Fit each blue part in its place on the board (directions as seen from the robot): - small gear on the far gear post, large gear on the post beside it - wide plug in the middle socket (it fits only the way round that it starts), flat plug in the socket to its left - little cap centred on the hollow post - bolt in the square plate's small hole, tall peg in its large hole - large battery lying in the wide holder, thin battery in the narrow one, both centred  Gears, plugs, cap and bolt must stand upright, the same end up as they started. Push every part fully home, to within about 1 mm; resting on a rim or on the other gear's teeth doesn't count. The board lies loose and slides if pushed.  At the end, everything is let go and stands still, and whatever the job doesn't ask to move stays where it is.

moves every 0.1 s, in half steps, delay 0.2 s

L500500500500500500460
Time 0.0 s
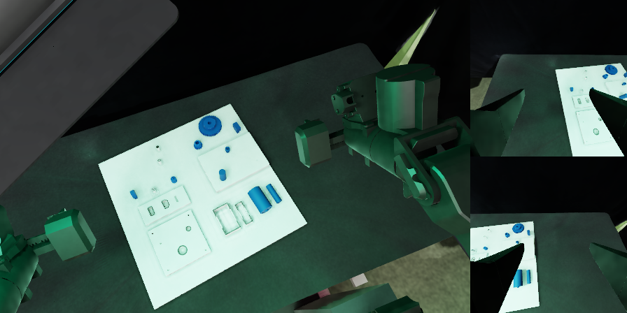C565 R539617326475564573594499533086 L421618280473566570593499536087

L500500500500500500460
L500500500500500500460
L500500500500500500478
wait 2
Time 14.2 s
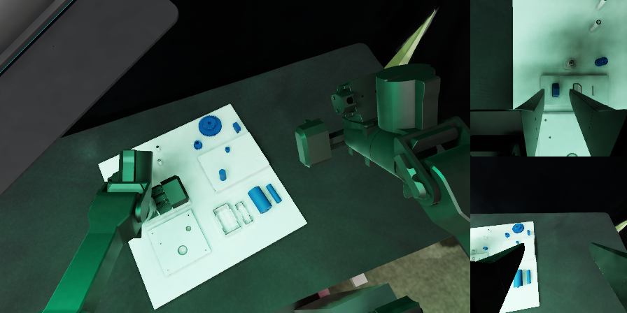C565 R539617326475564573594499533086 L446675303484594531588499548030

hold
L506498511500508500500
L525500539497526501500
L542498568499546502500
L557498581502558501500
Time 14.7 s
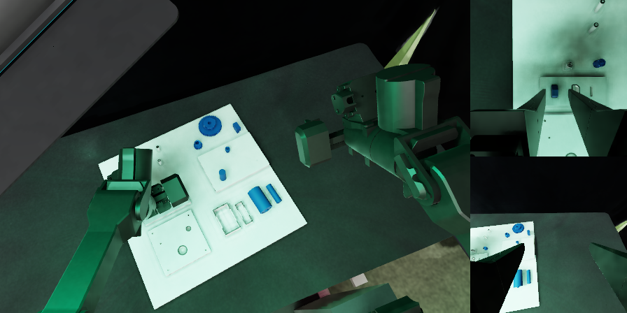C565 R539617326475564573594499533086 L447675305485594531589500545030

L553502573502554501500
L538502549500538500500
L515502522500516500500
L502502505
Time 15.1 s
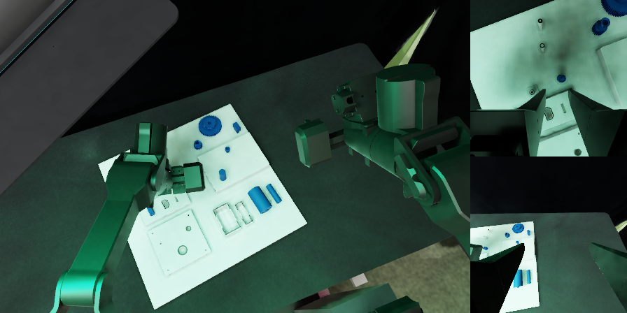C565 R539617326475564573594499533086 L457676319497594534599500510030

hold
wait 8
L500508504
L501518507
L499518506
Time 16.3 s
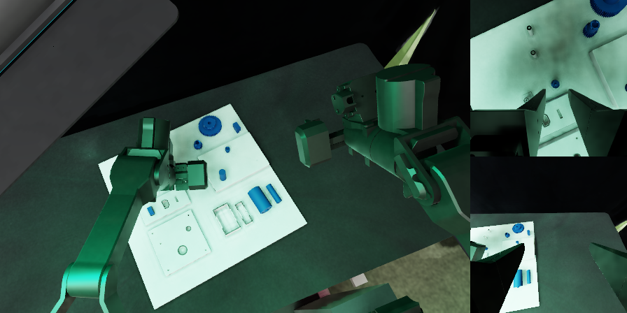C565 R539617326475564573594499533086 L458676321498594534600500506030

L500518504
L499518506
L499518506
L501512503
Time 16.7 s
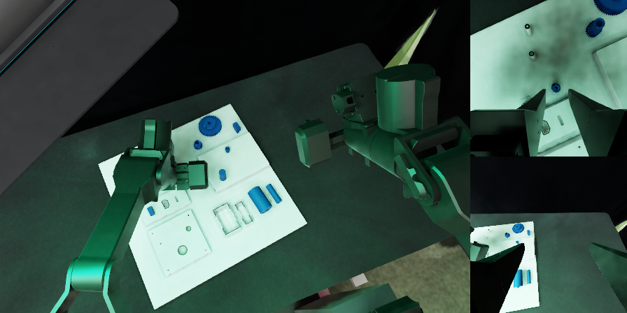C565 R539617326475564573594499533086 L458680322498594534600500506030

L501510503500500500494
L500512504500500500494
L498512504
L499506502
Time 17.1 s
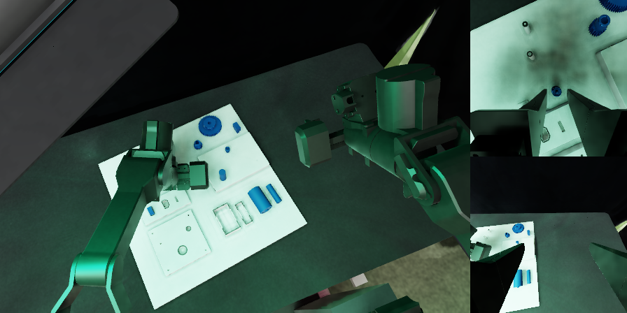C565 R539617326475564573594499533086 L458682323498594534600500506024

hold
L500502500500500500477
L500502500500502500477
L500502500500500500489
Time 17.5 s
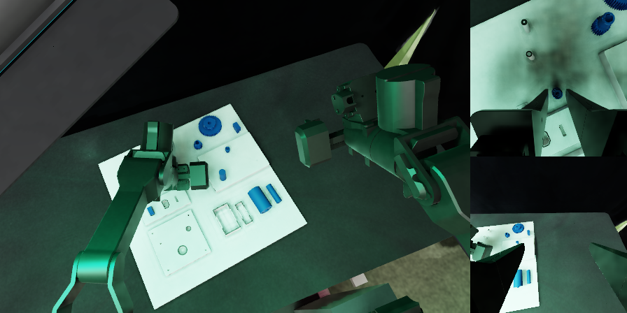C565 R539617326475564573594499533086 L458683323498594534600500507017

L500500500500500500491
L501494498500500500491
L500488500500500500491
L500476500
L502468501
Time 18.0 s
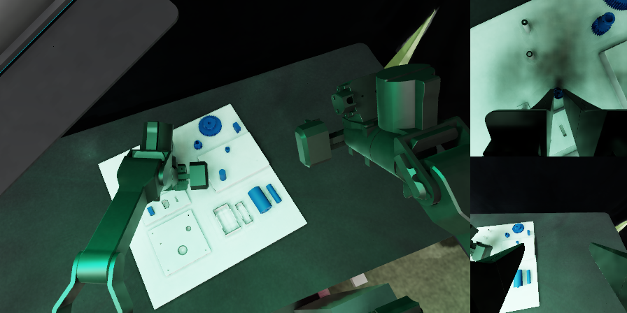C565 R539617326475564573594499533086 L458683323498594534600500506010

L502478501
L499488502
hold
hold
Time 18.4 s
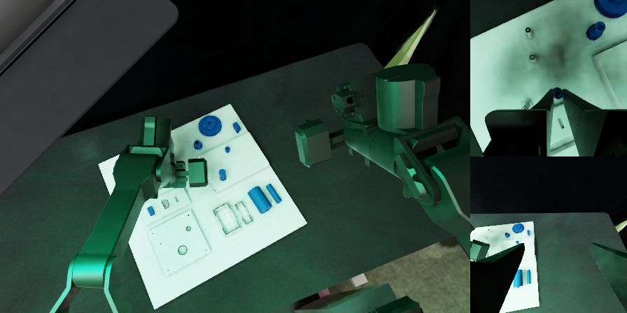C565 R539617326475564573594499533086 L458679323498594534600500506010

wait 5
L477496488500496500491
L433490458500488500491
L420490448497486501491
L453494469499492502491
L491500492
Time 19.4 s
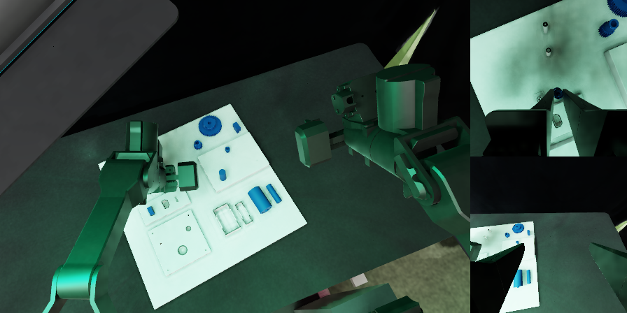C565 R539617326475564573594499533086 L448677317496594534599500513010

hold
hold
hold
L498506499
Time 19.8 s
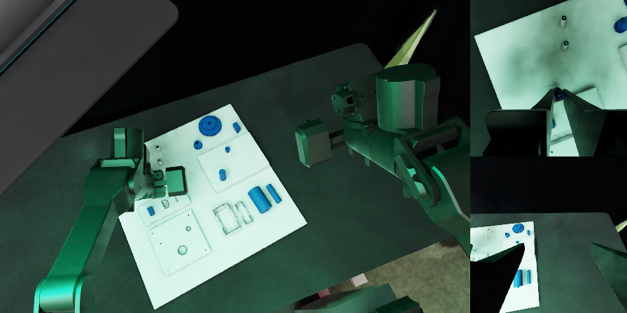C565 R539617326475564573594499533086 L447676316496594534599500513010

L498508499496500498491
L498510499
L499508502
L500508500
L500506500
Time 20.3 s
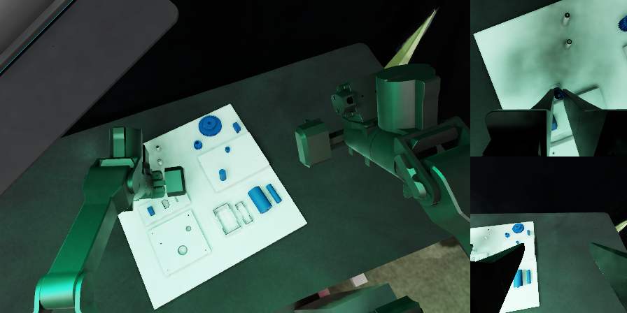C565 R539617326475564573594499533086 L446678316496594533599500514010

L500508500
L500510500
L500510500
L500506500
